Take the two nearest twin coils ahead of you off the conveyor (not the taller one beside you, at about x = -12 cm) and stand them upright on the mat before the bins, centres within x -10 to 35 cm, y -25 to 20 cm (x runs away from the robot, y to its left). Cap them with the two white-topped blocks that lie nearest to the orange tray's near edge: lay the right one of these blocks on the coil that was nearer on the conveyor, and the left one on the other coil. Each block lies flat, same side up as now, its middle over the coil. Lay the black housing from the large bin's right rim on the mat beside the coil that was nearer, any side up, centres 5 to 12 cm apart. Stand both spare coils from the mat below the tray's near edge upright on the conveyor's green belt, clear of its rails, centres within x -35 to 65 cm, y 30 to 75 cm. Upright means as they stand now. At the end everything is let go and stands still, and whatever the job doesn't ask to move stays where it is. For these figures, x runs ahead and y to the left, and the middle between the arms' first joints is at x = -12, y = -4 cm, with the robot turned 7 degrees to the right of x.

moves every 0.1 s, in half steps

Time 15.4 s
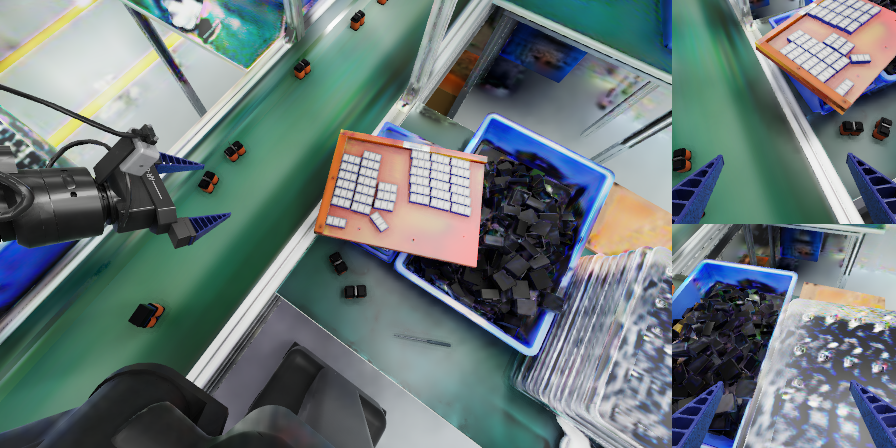C573 R625609235527557577594500467103e592612141 L445615297567562542553500415103e382569206

L489518509498494503460
L479534519496488505460
L459566532491476509466
L446588545489468512485
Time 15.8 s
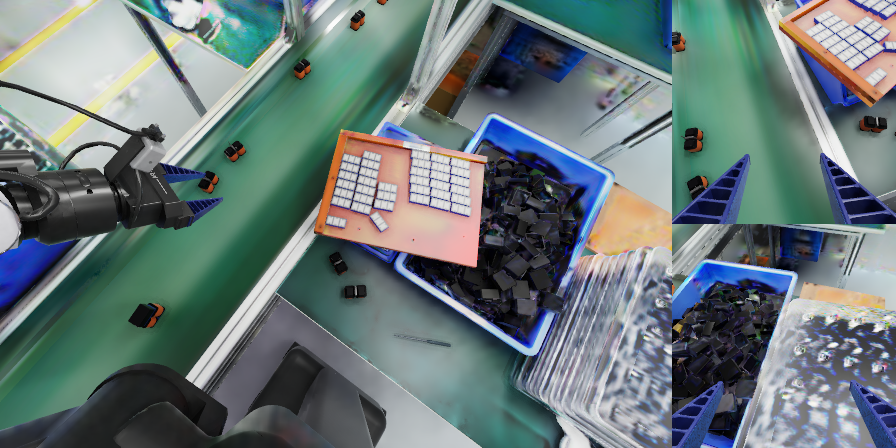C573 R625609235527557577594500467103e592612141 L438625303557567548564500423057e382567209

L439600547488466513494
L436604548486464512500
L434606546485464511500e499480576
L433606548485466511500e504484590
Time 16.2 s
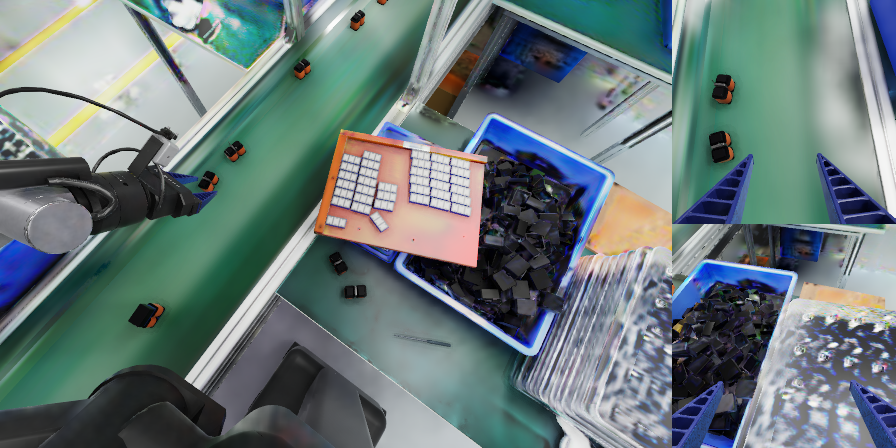C573 R625609235527557577594500467103e592612141 L425646314537576554582500443054e382562222

L435604552483466510500
L434604551483464510500
L437598550484466508500
L439594547485470507500
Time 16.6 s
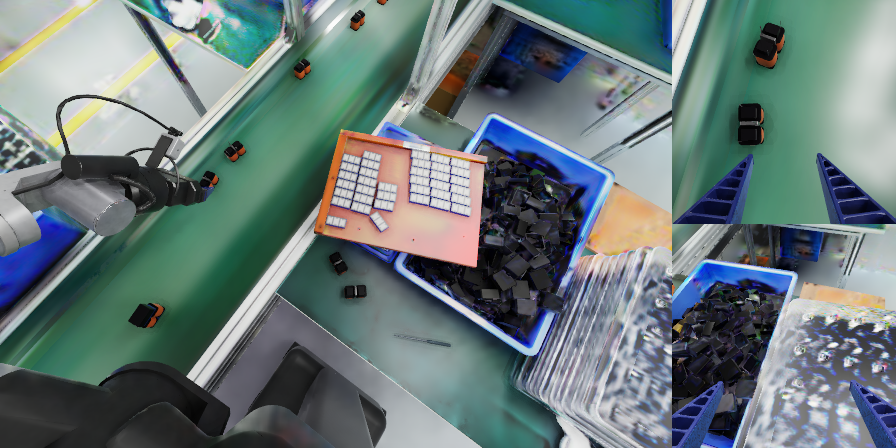C573 R625609235527557577594500467103e592612141 L412668325519584551594499467054e386561243

L453568538491476506500
L467544525492484504500
L486522512496494502500
L495504506e498512499
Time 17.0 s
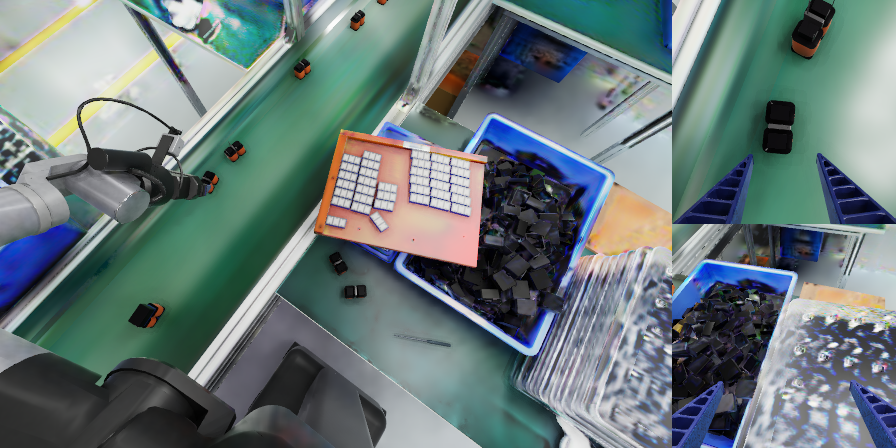C573 R625609235527557577594500467103e592612141 L406676329512587549597500476054e389566252

Le496508495
hold
hold
hold
L501516513500508500500
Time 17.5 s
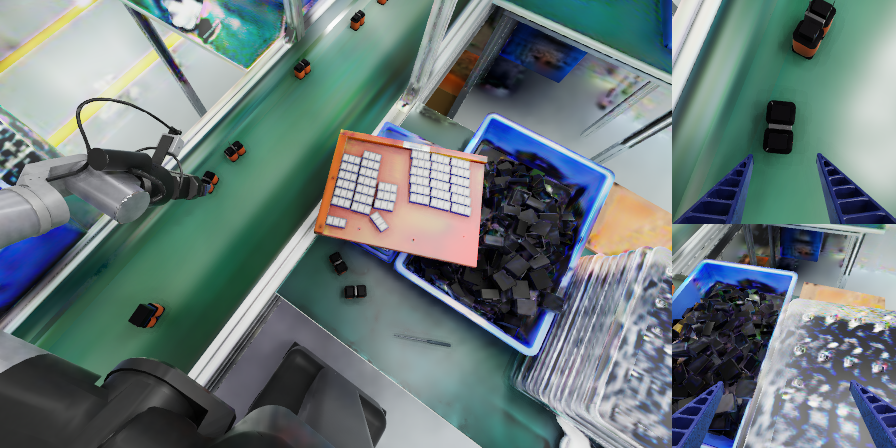C573 R625609235527557577594500467103e592612141 L406676329512587549597500476054e389566251

L500532524500514500500
L495542531500512500500
L499544532500510497500
L503534527
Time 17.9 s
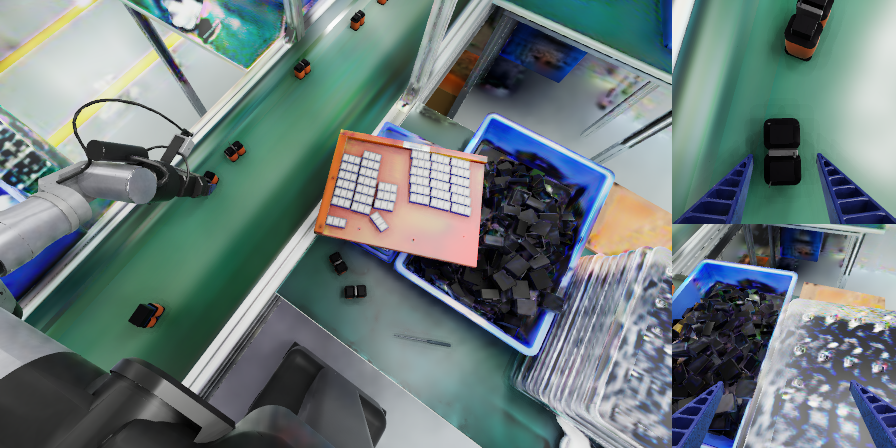C573 R625609235527557577594500467103e592612141 L406685335517587547594500465054e390582252

L503524520
L501512508502500501465
L499506502500500500465
L500502500500500500479
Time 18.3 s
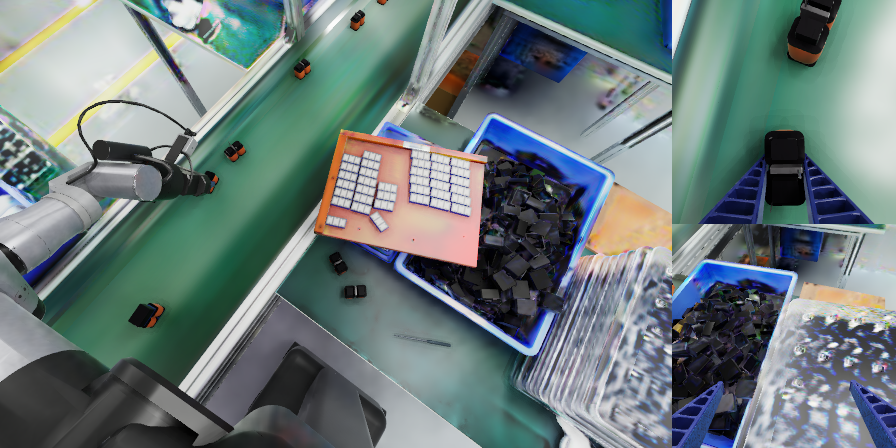C573 R625609235527557577594500467103e592612141 L406687337517587547594500465030e392586252

L500500500500498500490
L500500500500498500490
L498502499500500500490
L504482491500502500490
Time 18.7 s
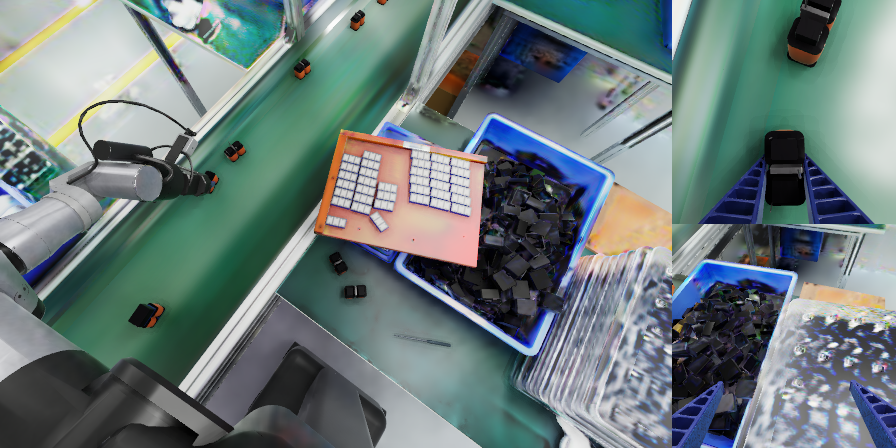C573 R625609235527557577594500467103e592612141 L407687336517587547594500465030e391584252

L507462483500502500490
L544464453500518500490
L577478420498530499490
L594486400497534500490
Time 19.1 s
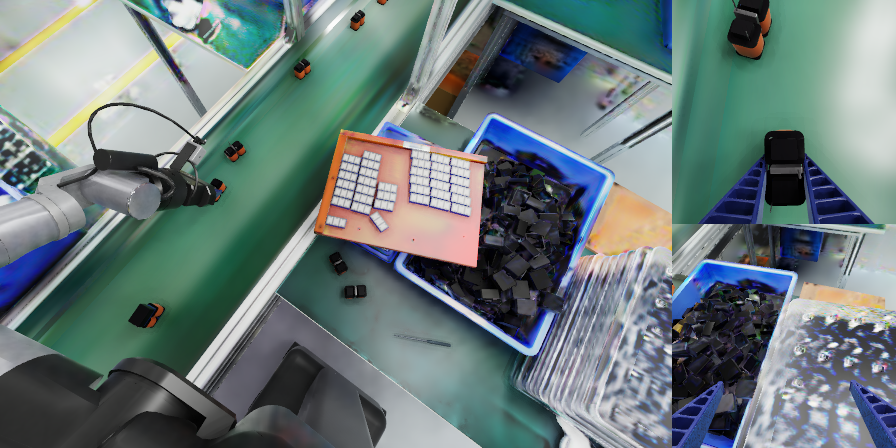C573 R625609235527557577594500467103e592612141 L417680326524586545588501452030e388573250

L595484399499534502490
L599486394497536500490e485482467
L598486398497534498490e476512448
L599484404498532496490
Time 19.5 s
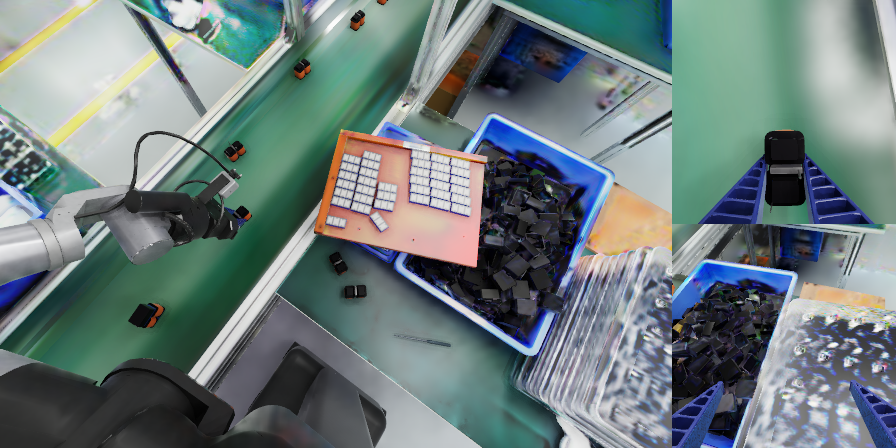C573 R625609235527557577594500467103e592612141 L437677305533587536573501431030e386568244

L600486402500534497490
L600492399500534497490
L598496398500534497490
L600500399501534496490
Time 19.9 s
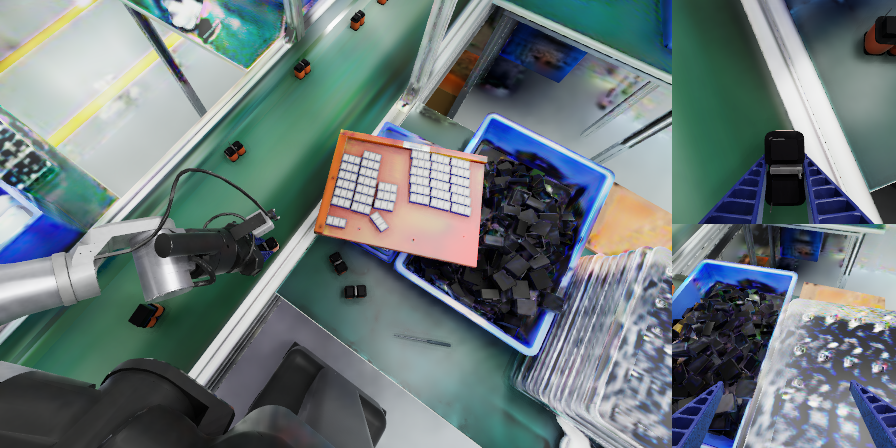C573 R625609235527557577594500467103e592612141 L457677284542587527553501415030e384575238

L600504399501534496490e502568477
L597512397501536496490e508580479
L598514398499534494490
L600516399499534494490
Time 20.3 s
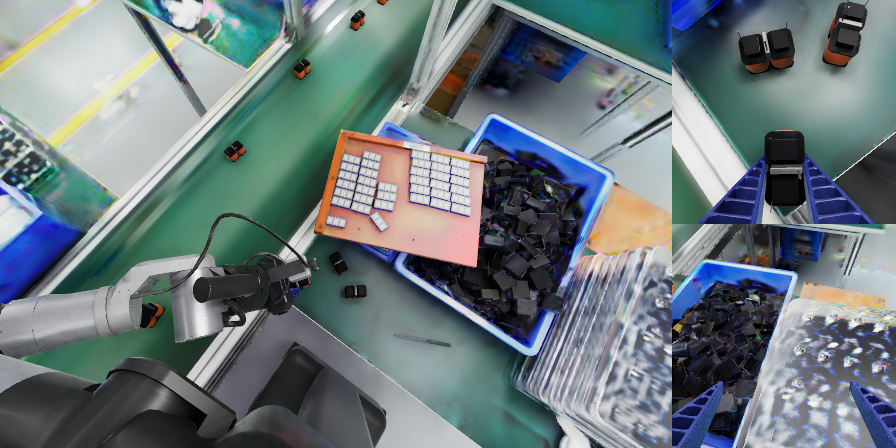C573 R625609235527557577594500467103e592612141 L473679265548586517533501405030e385589235

L602514403499534494490
L607508410500532497490
L612502416500530500490e576620493
L620490433499526502490e600620501
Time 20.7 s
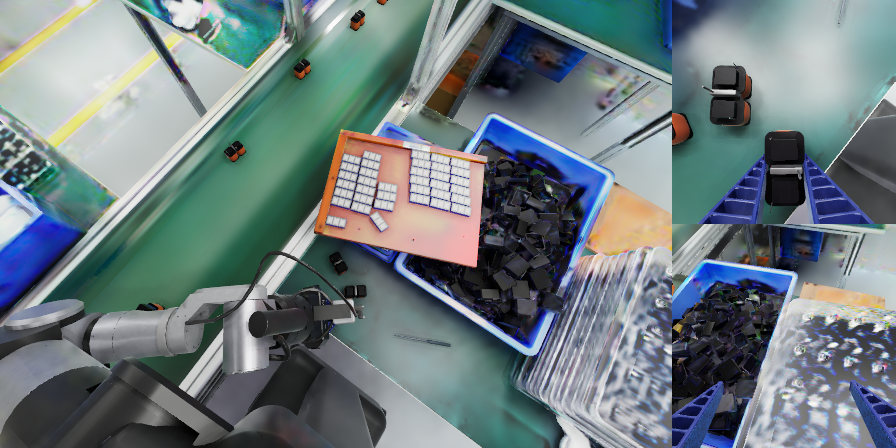C573 R625609235527557577594500467103e592612141 L498682245551586504507500400030e399613234

L621480449499520502490
L583498474502514501490
L545520486500508500490
L512520497
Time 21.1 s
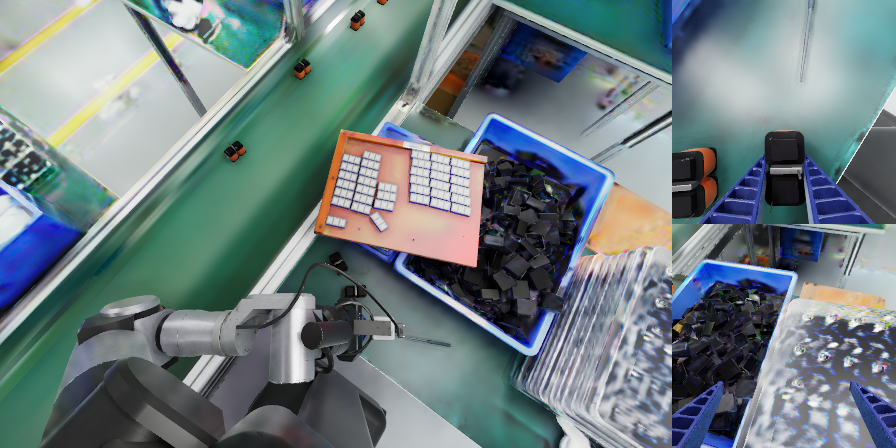C573 R625609235527557577594500467103e592612141 L512682239550587499498500400030e415626236

L504504501
hold
hold
R493502507497510500460 L502508501
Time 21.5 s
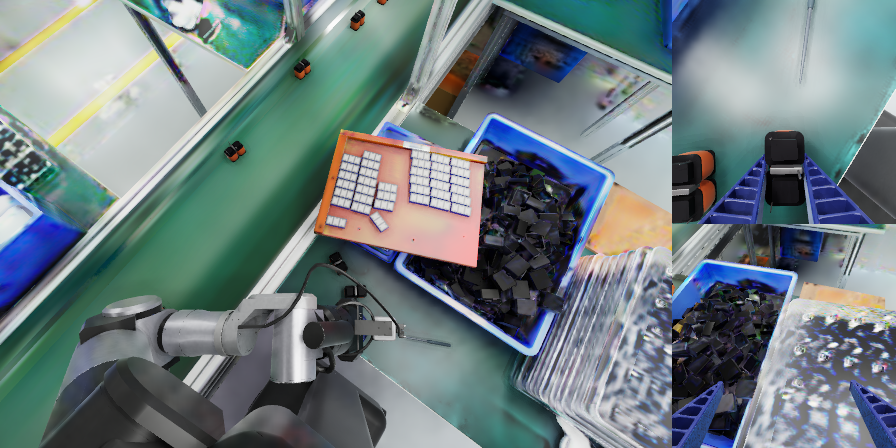C573 R625609235529558576594500465096e593611142 L513683239550587499498500400030e415626236

R485504514496520502460 L503516500
R465508531493534503460 L501520498
R455514539489548505474e548450574 L501520498
R439516550488548503487e552428602 L498512499499498502521
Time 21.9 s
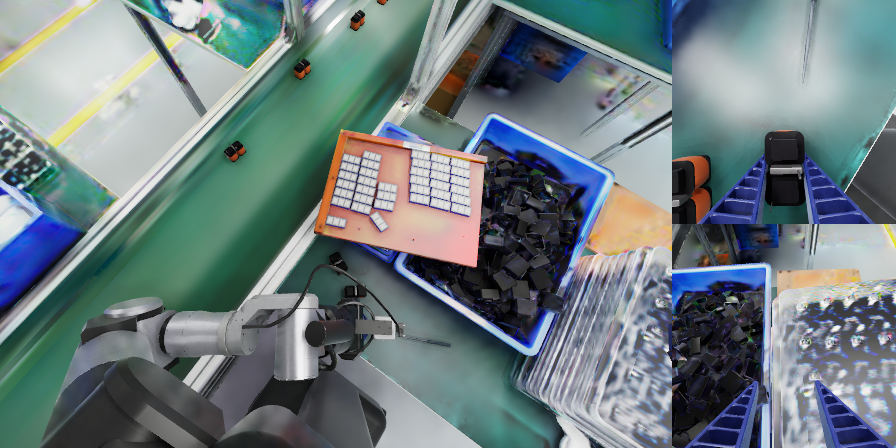C573 R620611240544562564581503442047e597607151 L513686239550586499498500400030e415627236

R444520546488552503500 L498504499500498500521
R441524551489552505500 L498500499500500500513
R451530544486562505500e516294645
R454536543488572506500e471316667 L491480499
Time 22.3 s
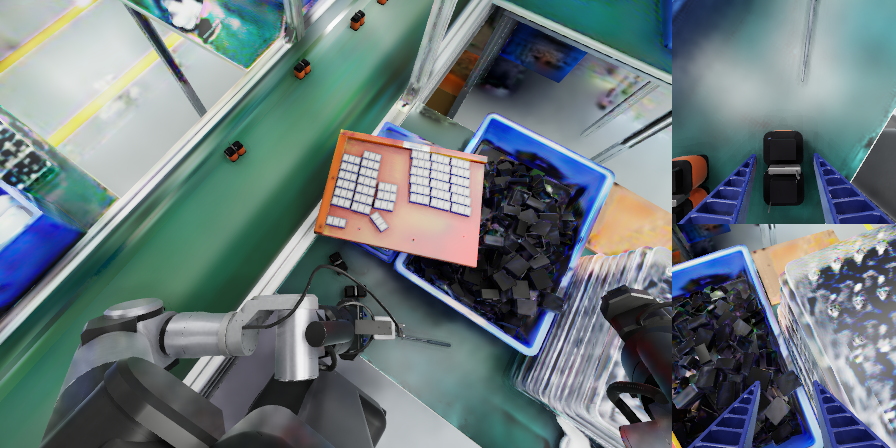C573 R605619251558572539553503415044e605579177 L513686239550587499498500400049e416627237

R460534542489580505500e433358668 L486460499
R471540541492578504500e416422647 L486438519500498517500
R484544535495564506500 L486424539500496534500
R499570514496560512500 L497446579503494534505
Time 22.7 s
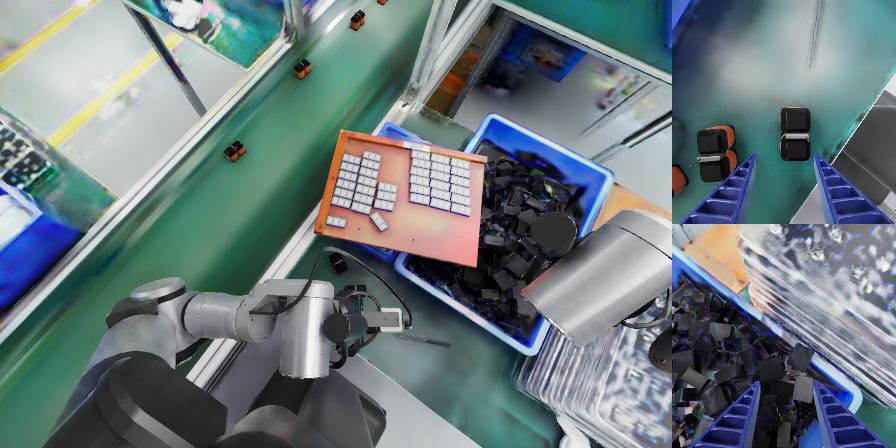C573 R599629258563577503504501400044e592566202 L508675244534594499500499400050e425628246

R512586501499560514500 L487484604503492537505
R532602483501556516500e480532518 L483506589502490528500e543466578
R546608474501552516500e492532504 L491508557501492513500e510462561
R548578475501536508500 L491508530501498508500
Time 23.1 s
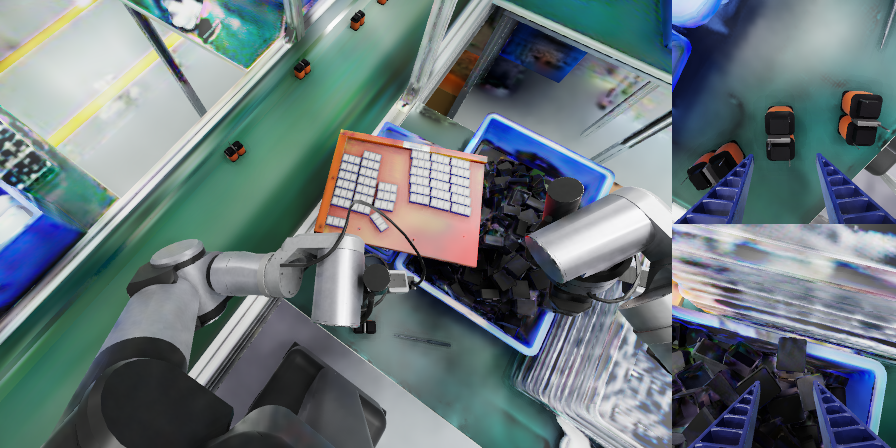C573 R605649255552584482466500406044e587574207 L506675259518598501505500400053e435623259

R530556479501522506500 L499502509
R514526491500510503500 Le496486516
R504508495 Le494486515
hold
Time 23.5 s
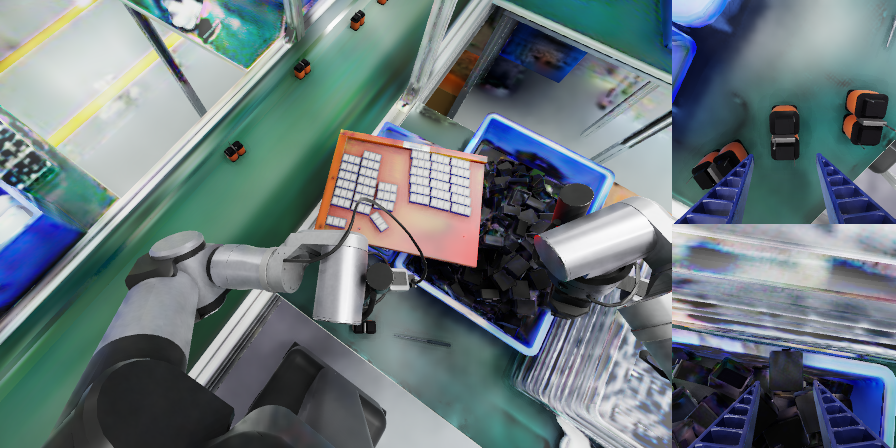C573 R608654253549585478460500409044e588577206 L506675260517599501505500400053e435621262

hold
hold
hold
hold
hold
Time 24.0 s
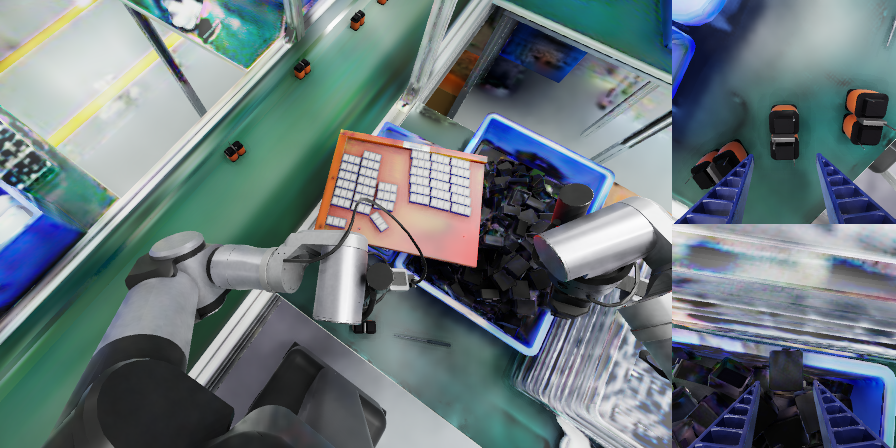C573 R608654253549585479460500409044e588577206 L506675260517599501505500400053e435621262

hold
hold
R506516499 L500518500
R511532495 L503538500
R513538492 L501548498e489492505
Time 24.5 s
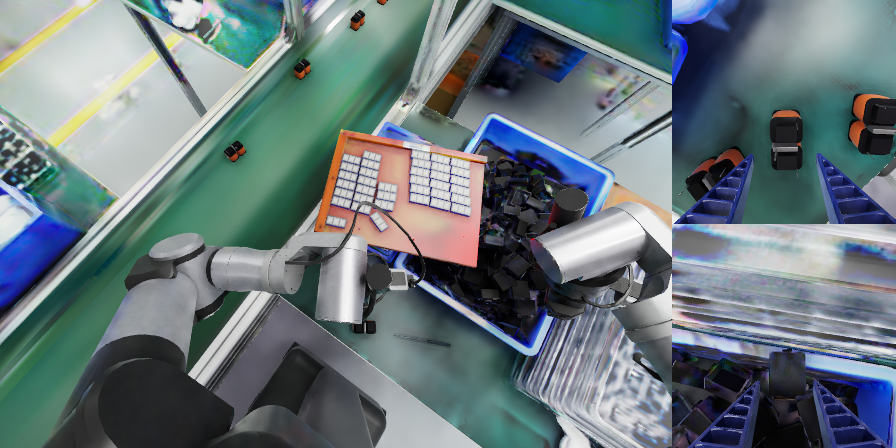C573 R609658253548585479460500408044e587579206 L506680260517598501505500400053e434622261

R512538494 L504550498e491490509
R508532496 L500540503
R504524495 L502530501
R501510498500500500478e498494503 L501516498500500500465
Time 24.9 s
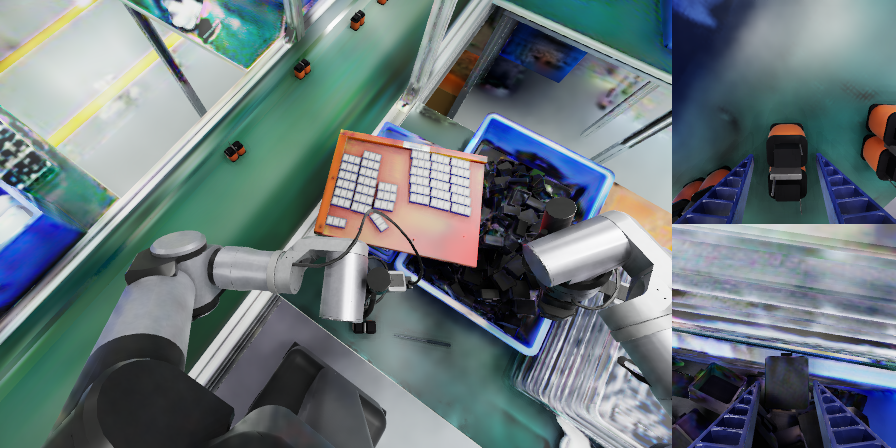C573 R609664253548585479460500408039e587581206 L507687260517599501505500400046e434621262

R503502500500500500478e499490504 L500504497500500500465
R509496501500500497489 L500500497500500500480
R506498499500502500490 L500500497500500500490
R503498500500500500490 L501500498500500500490e498494506
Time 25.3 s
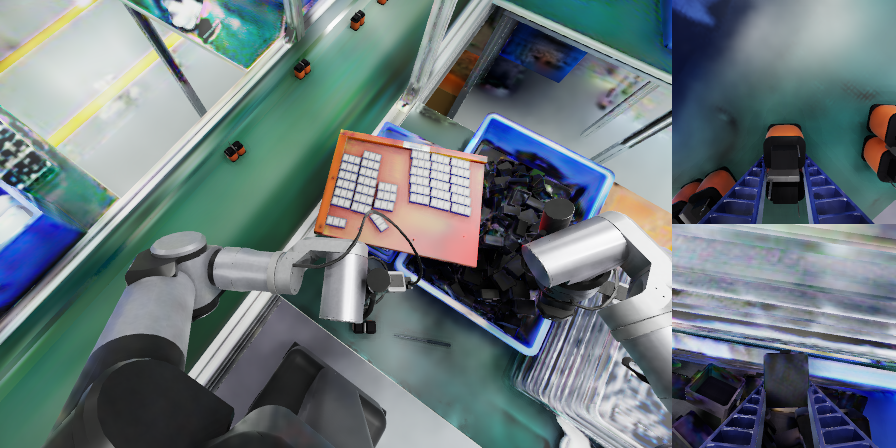C573 R610664252548585478460500408033e586580206 L507688260517599501506500400030e434621262

R503498500500500500490 L501500498500500500490e498494506
hold
hold
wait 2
R496476502 L496482499500498497490
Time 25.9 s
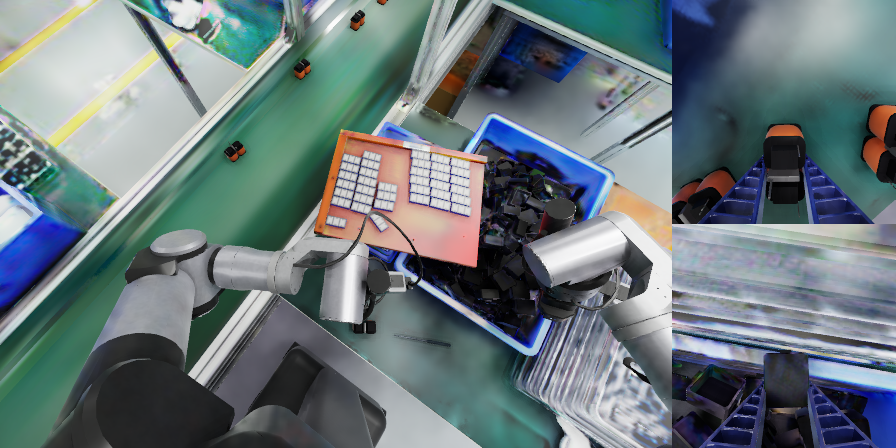C573 R610663252548585478460499408033e587579206 L507687260517599501506500400030e432620262

R493454503 L491462499
R469436495501478498490 L450458498503484490490
R447428484500456497490 L412462496504472481490
R422454478500442500490 L391468515503466482490e344424456
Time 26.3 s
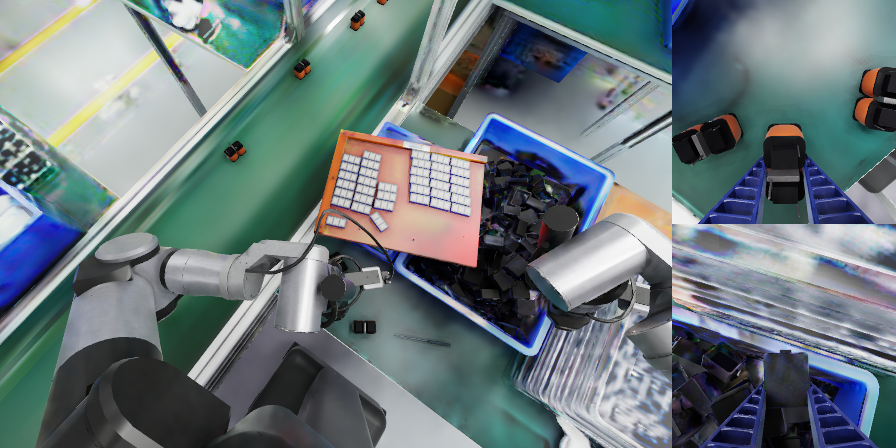C573 R605651251552584486474500404033e592573202 L497680259524597504517500401030e418615260

R409482476502440501490e523456475 L395466543504460481490e356400450
R399498472499438502490e512464487 L401470569505458486490
R402500471497436500490 L405474580504460491490
R404510473498438503490 L418480596506458495490
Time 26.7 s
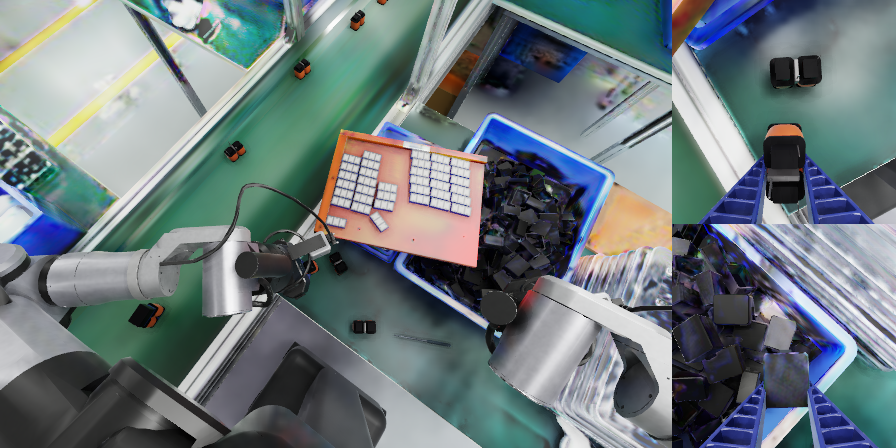C573 R583649246551585513524501403033e595566198 L475673274533593517548499413030e393594250

R404514475498438503490 L419490602503454500490
R406520479497438500490 L430500607498450506490
R407528485497438500490 L439510609495446511490e518526516
R414538490499438502490 L458516606490448510490e537544534
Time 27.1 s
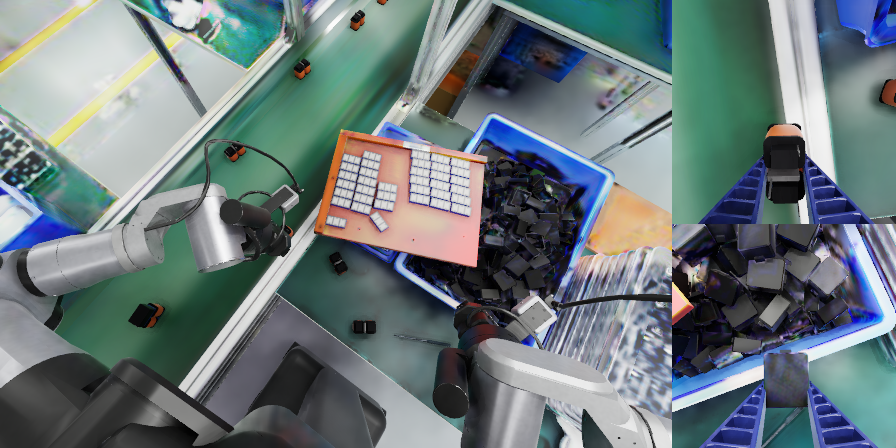C573 R564653244540585534564501423033e594568200 L461674295520595524577500436030e393592251

R417544492499440502490 L469524598486448509490
R422554495497440500490 L473526592486452509490
R426560501498440499490 L476526584484454508490
R430568504498442499490 L485530555491470506490
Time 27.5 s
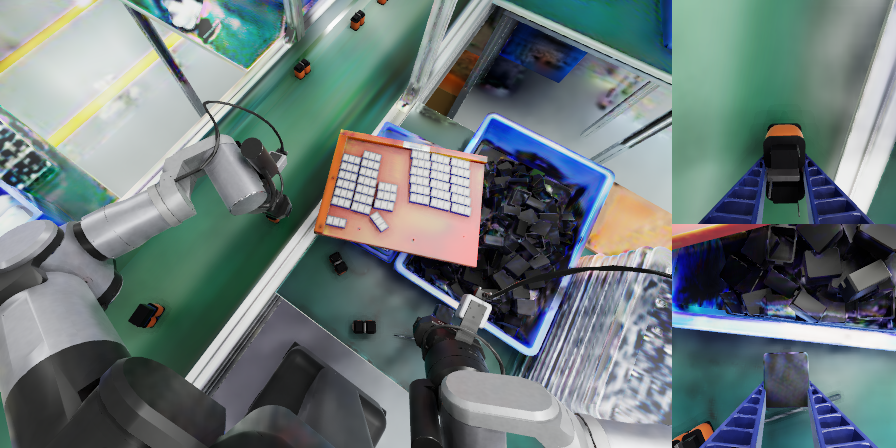C573 R547664245521585549592500460033e591574203 L456680312507598518594500465030e403599260

R433574508498440499490 L493534530496486502490
R440572511498444499490e498560489 L496522509497494500490
R444570509498448499490e501566481 L497504508
R460560504499468502490 L501498506
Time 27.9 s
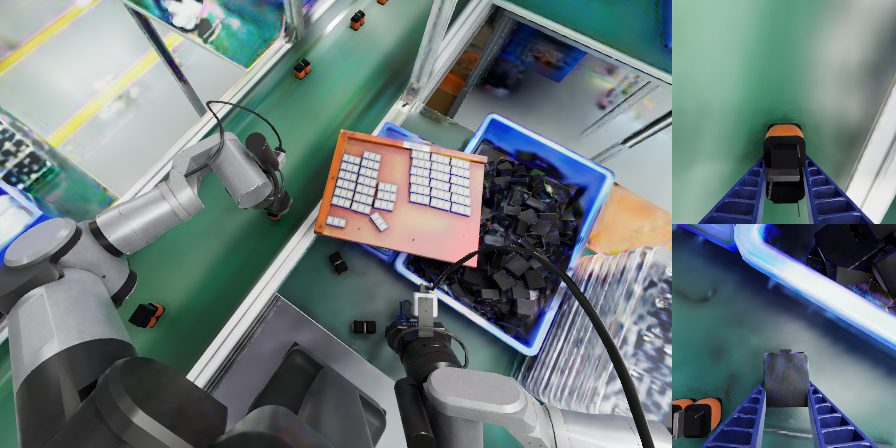C573 R535678248501585553600500499033e590584202 L455684314506599516595499470030e406601262

R481552499499484502490 L501498506
R492530497499494502490e501534486 L500498503
R498512496e502524487
hold
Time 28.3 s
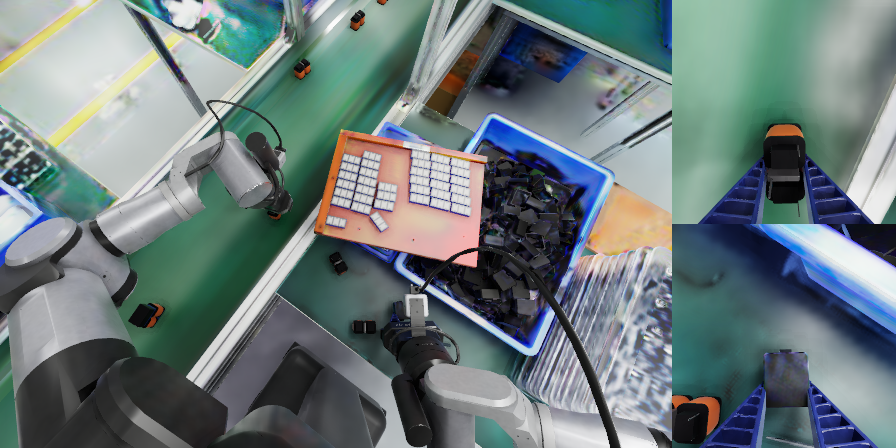C573 R533683248497585553600500504033e590589200 L455684314506598516595500470030e406601262

hold
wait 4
R500508500 L499508502
R500516500 L499516502
R498522496 L501520498
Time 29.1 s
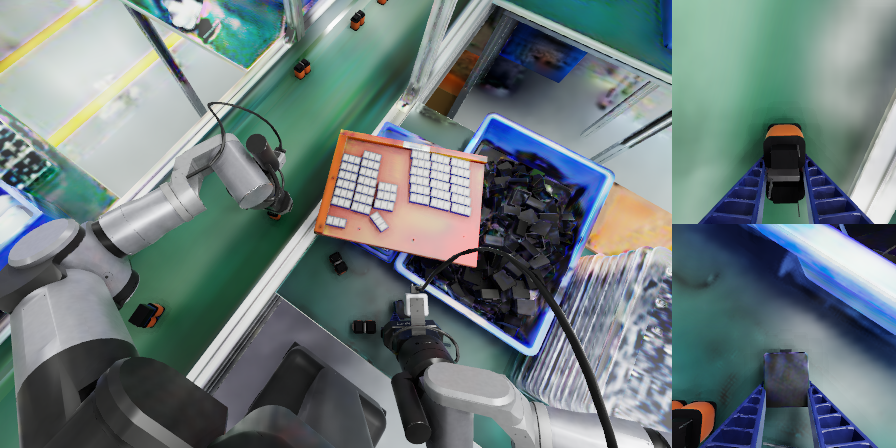C573 R534685249498585553600500503033e590591199 L455686315505598517595500470030e407602262

R496522495e499538477 L503520500
R498514496500500500523e501534478 L502512501500500500521
R500504497500502500523 L502504501500500500521
R499500502500500500514 L502500501500500500513
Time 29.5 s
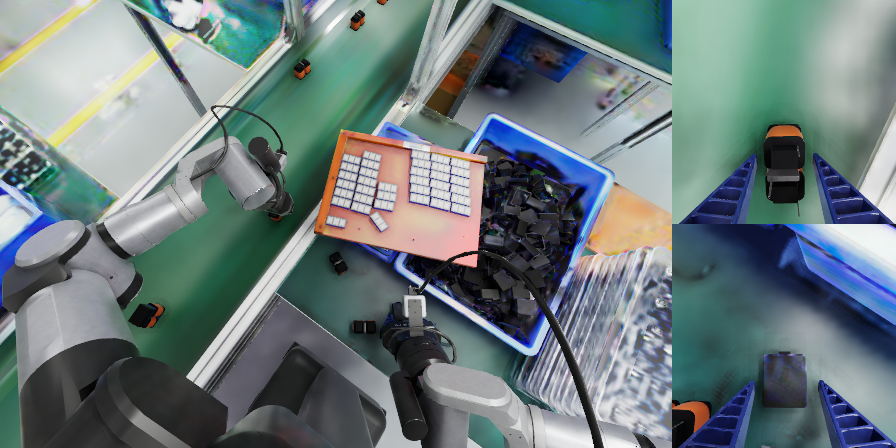C573 R534687248498585553600500504054e590595197 L455687315505598517595500470049e407603262

hold
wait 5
R499476502 L500480497
R498454503498498499500 L499460494
R489420522496490499500 L498436513508486499500
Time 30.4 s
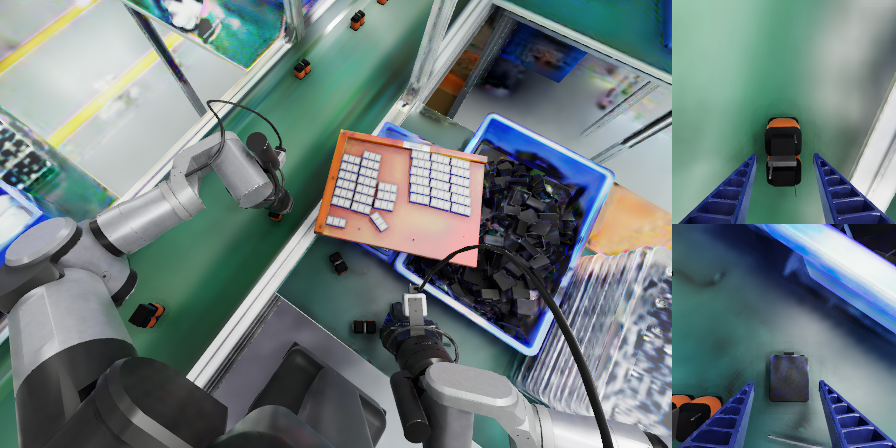C573 R532681248497586551600500506054e590590199 L455682315505598518596500473049e406601262

R477396535491482499500e506430526 L498424526514472498500
R471376551493478500480e497422528 L487442545520462497529
R469374549491480499480 L475468558522456496529
R473378565492478497490 L461490561522452501516
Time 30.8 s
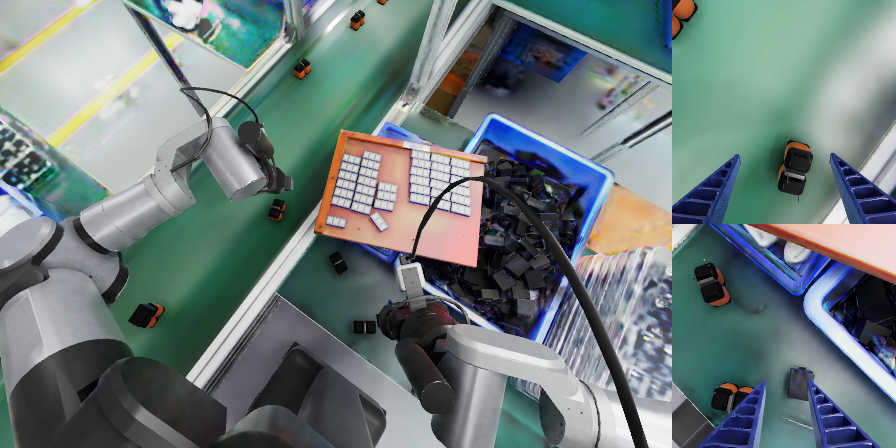C573 R526657256490591541597500522035e588574206 L451672325499595533600500503077e405599262

R472384573491474496500 L456500564523450502500
R474406597489472495500 L450508565522452504500
R477424617489470495500e429480550 L448514566521452505500
R488460622489476495500e417510554 L445516566521450508500e545536513
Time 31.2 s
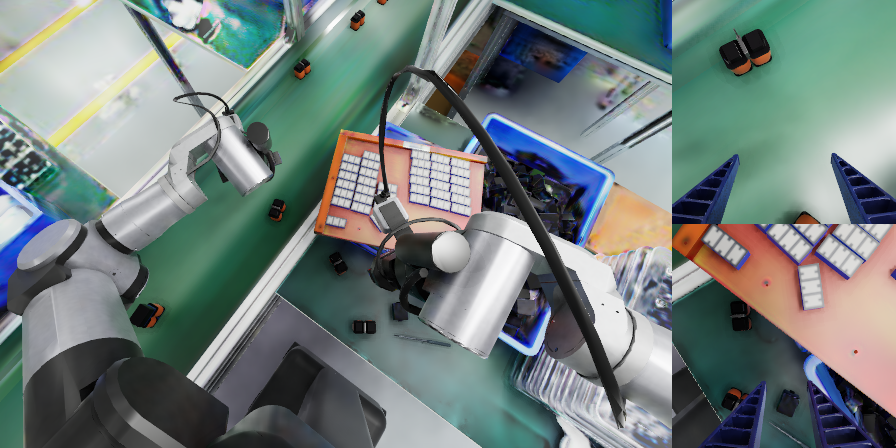C573 R520640276485594529589499546035e576564215 L440673340480587545592500540078e410604263

R491486622490478497500 L445516566520450510500e556536518
R500502592492486497500 L448518561516454512500
R506504564497496498500 L449518560515456513500
R506504529 L463514545510466510500
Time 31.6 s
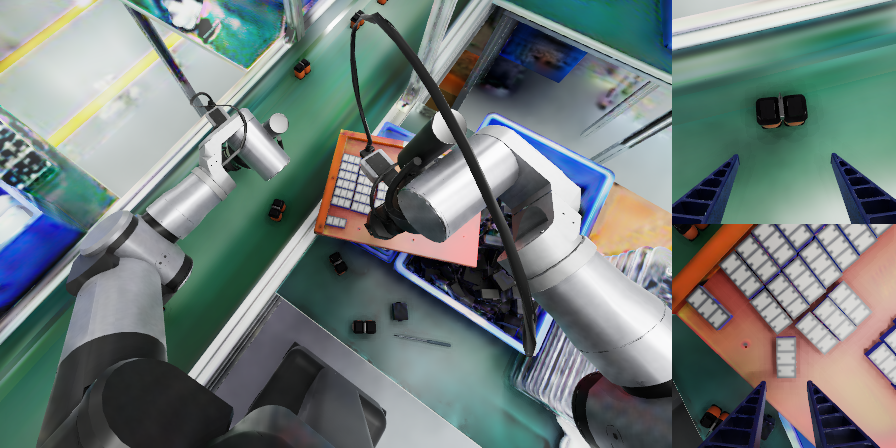C573 R519640292484596523583500556035e560566223 L429677353458579545574500568078e422609268

R504500508 L475508528508478506500
L487502515505490504500
L498502503
hold
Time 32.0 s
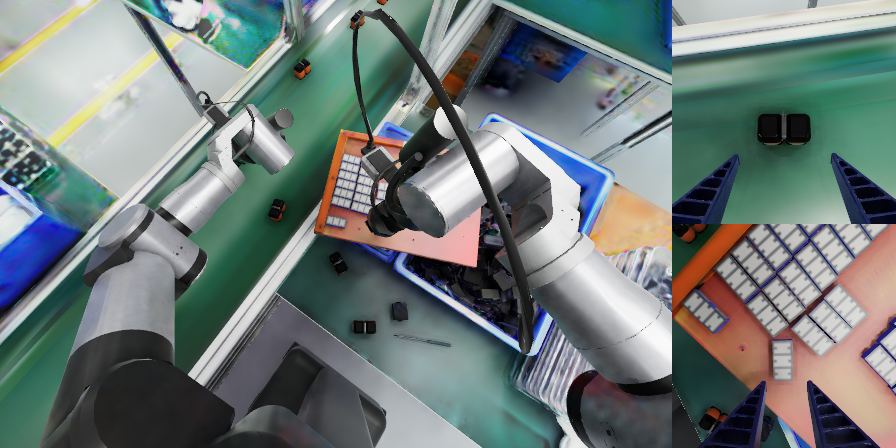C573 R519640293484596523583500555035e559567223 L427677355453576544569500573078e427610270

hold
hold
R495516504 L490514507
R491532506498498499500 L479528515
R492542504 L473536517
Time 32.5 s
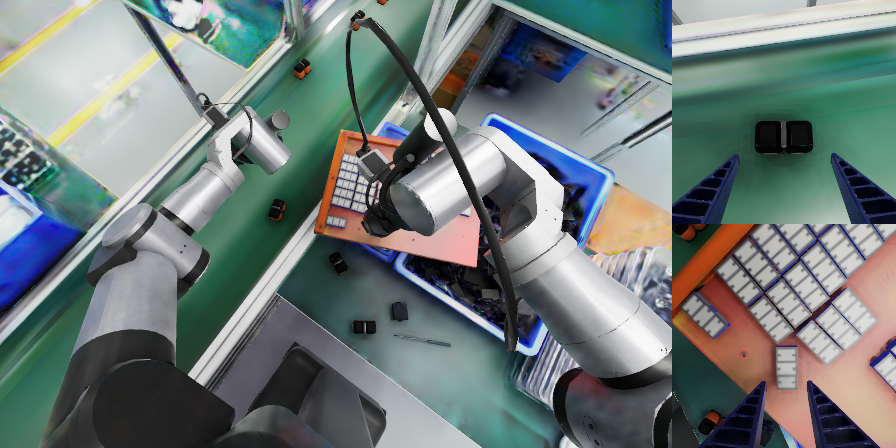C573 R517644293484596523583500556035e556568223 L424681358453576545569500572078e428610271

R495544506 L473538520
R499536504 L478530516
R503528500 L483522510
R503514500500498500476 L493510507500500500465
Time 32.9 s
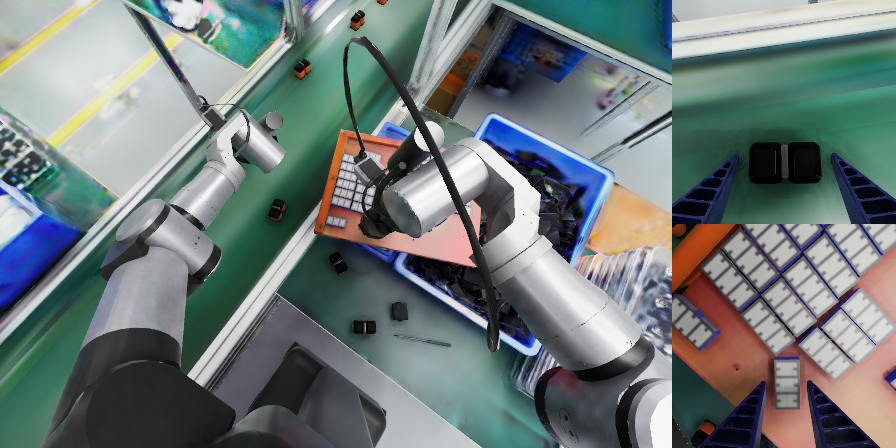C573 R517649294484596522583500556029e554572224 L421687361453576545569500572071e432610272

R501508498500498500476 L497504500498500499465
R500504500500500500488 L500500500500500500479
R500502500500500500495 L500500500500500500490
R503502500500500500495 L500500500500500500489
R503502500500500500495 L500500500500500500489
R500502500500500500505
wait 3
R500484493501498498500 L505482494500502500490
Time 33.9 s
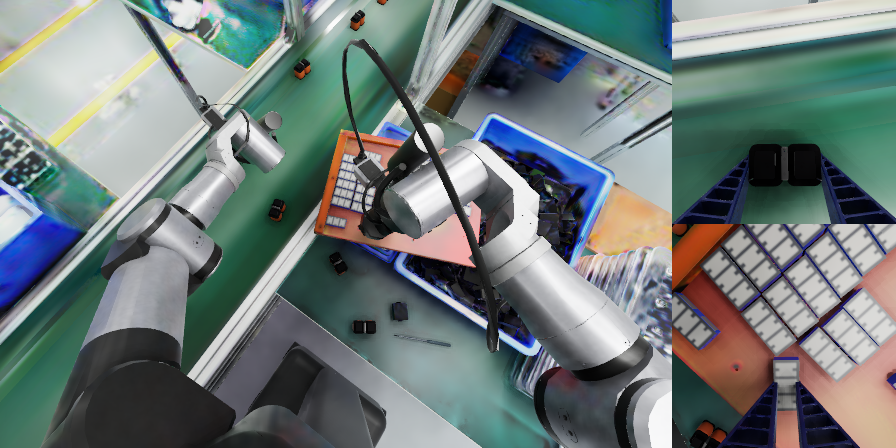C573 R517650294484596522582500557016e554572224 L420687361453576544569500572055e433610272

R499466487500494500500 L509464487
R495458449502474501500 L526458460501520498490
R492472457503478502500 L527476463501520498490
R487476439503472502500 L532480442500526500490
